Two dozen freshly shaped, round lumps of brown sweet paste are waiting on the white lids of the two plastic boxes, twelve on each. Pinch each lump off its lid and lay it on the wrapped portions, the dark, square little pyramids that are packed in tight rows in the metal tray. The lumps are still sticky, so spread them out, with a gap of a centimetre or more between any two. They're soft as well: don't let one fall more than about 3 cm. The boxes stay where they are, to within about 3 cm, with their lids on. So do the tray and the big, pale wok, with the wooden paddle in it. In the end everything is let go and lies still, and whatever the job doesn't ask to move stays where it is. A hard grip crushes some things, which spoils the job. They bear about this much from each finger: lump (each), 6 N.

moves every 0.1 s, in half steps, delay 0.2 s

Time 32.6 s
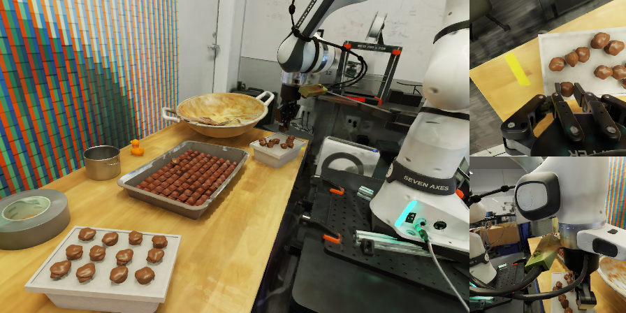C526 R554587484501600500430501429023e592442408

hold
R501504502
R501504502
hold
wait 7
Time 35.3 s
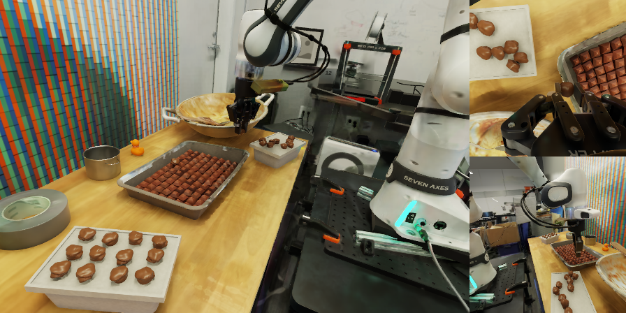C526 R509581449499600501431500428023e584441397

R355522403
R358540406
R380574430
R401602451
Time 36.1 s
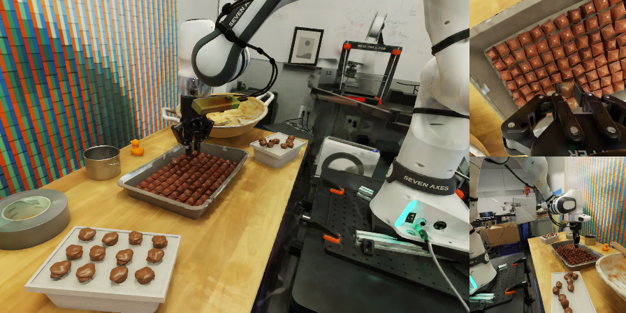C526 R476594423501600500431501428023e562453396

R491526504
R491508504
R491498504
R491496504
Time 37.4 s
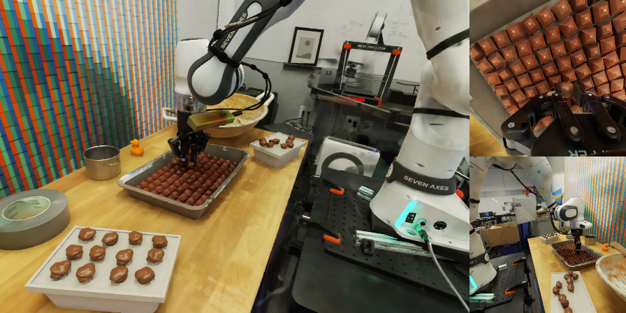C526 R474602424501600500430501429023e557459398

R500500500500500500510
hold
hold
hold
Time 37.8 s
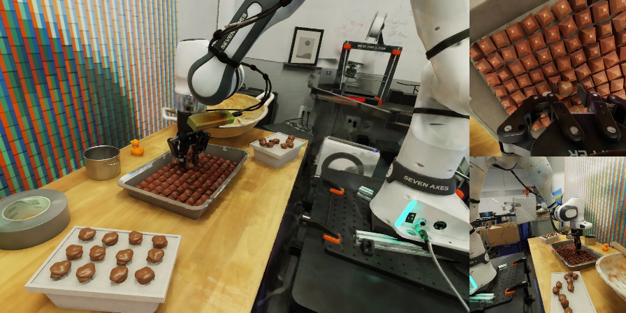C526 R474602424501600500430500429035e557459398

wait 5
R506480498
R510462497
R526420508500506500500
R544380519500510500500
R589380546499522498500
R629392569498530497500
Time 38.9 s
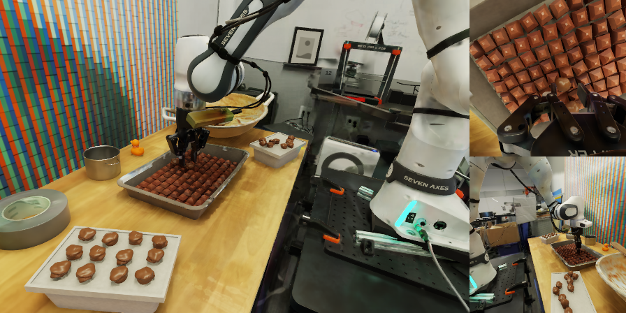C526 R473599425499600501430500429035e559457397

R667430583498538497500
R686462586495542496500
R691482582494546499500
R685488577496546501500
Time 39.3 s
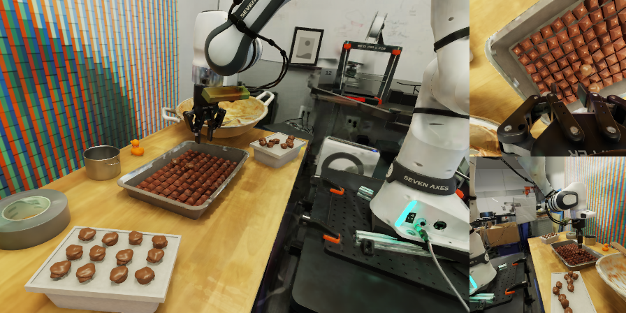C526 R486585437500600503421502439035e570448397

R676490576495546504500
R672488574496546505500
R668486574496546505500
R666486576499546506500
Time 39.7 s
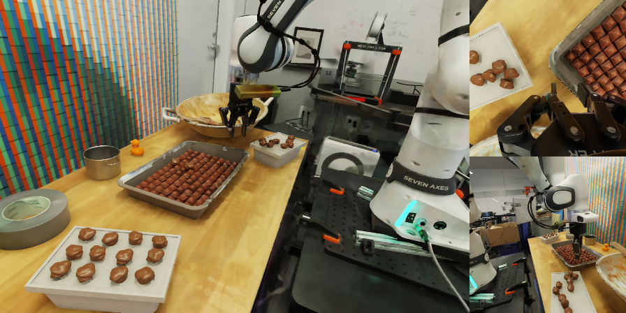C526 R512585453503600501409503458035e581443399

R662486576499544506500
R658488574499544506500
R645490567498542507500
R631490562498540507500
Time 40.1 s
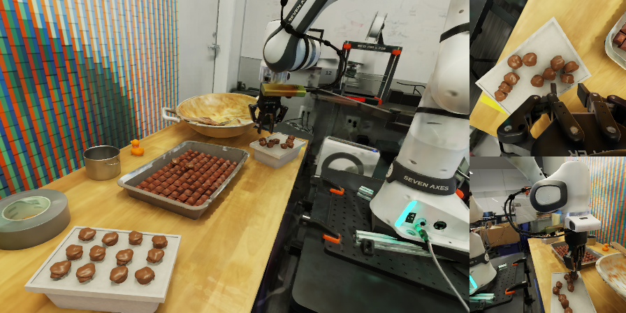C526 R537584467503600501402503480035e589440401

R605492547498532507500
R583492538499526506500
R556492521499514506500
R536494508499508506500
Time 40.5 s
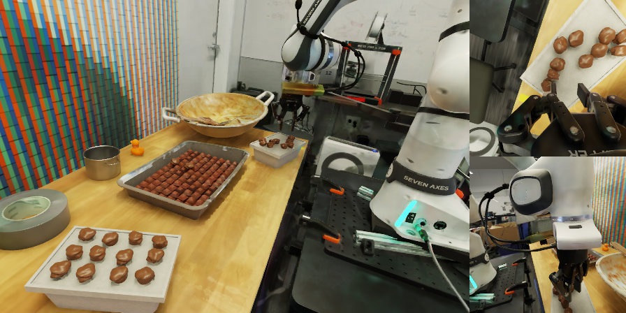C526 R557584479503600500400503499035e594439403

R519494498499502506500
R508494494498502507500
R504494492498500507500
R504494492499500506500
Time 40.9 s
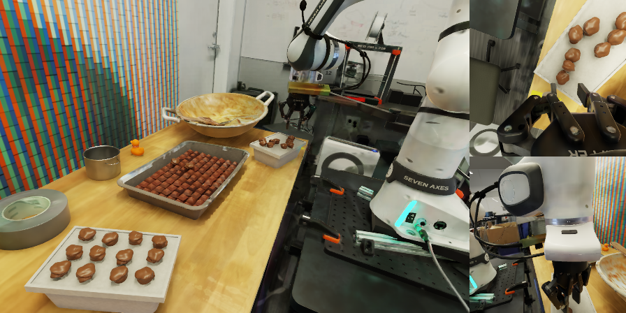C526 R562584482503600500400503504035e596439404

R504494492499500506500
R504494492499500506500
R504494492
R505494494
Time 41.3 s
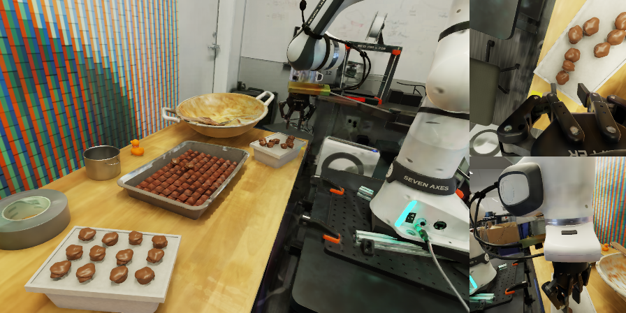C526 R562584482503600500400503504035e596439404

R504496495
R502498496
hold
hold
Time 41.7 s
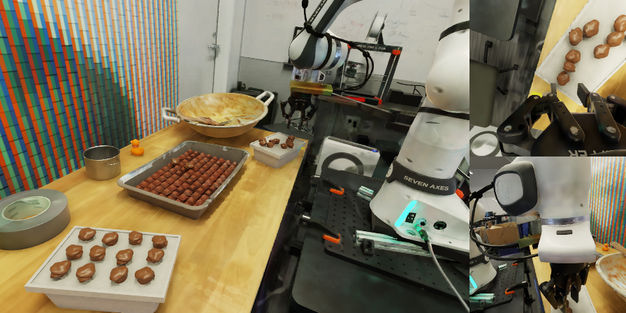C526 R563583481501600500400501504035e597439403

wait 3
R496512505
R494524509
R496540508
R496554508
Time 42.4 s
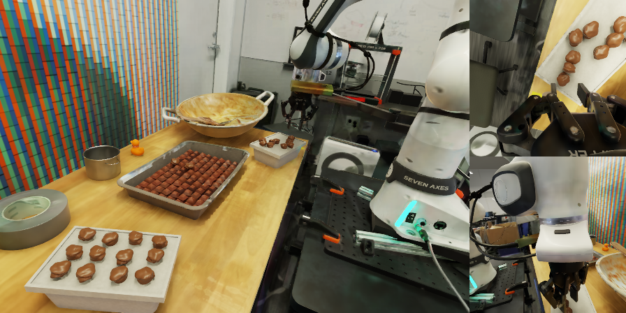C526 R563583481500600500400500504035e597439403

R496556505
R496554505
R498544507
R496532508
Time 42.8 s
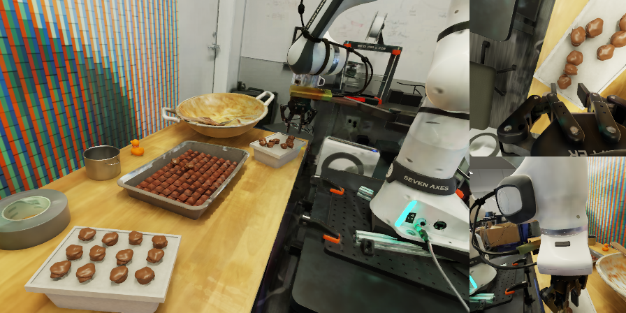C526 R563588481500600500400500505035e594440405

R498522507
R498514504
R497512502500500500488
R497510502500500500488
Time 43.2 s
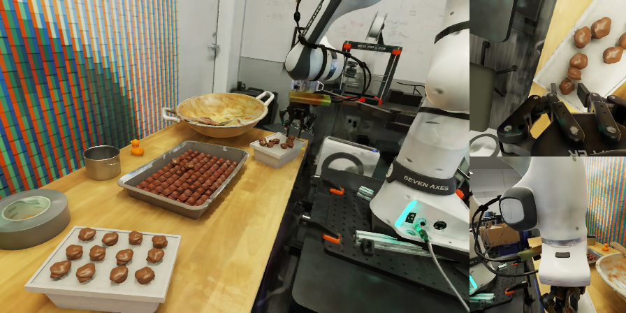C526 R563591481500600500400500504035e592441408

R497510502499500498490
R497510502
R497510502
R497510502
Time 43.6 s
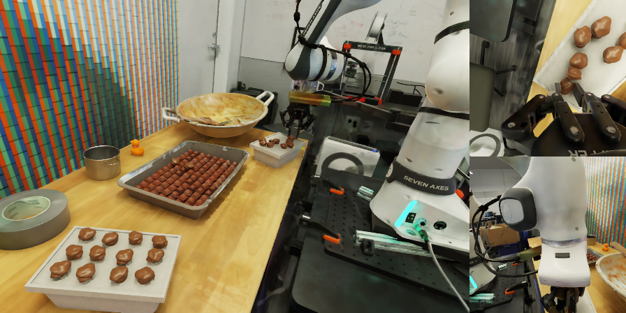C526 R563591481500600500400500505023e592441408

R497510502
R498508504
R498508504
R498504504
